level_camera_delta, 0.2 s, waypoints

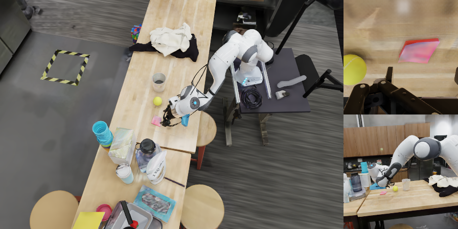R -35 1451 716, -54 83 15, -24 2 -97, 88. Camera 1527, 2 89 45, 100 -2 0

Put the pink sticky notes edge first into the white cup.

R494504490498498502499
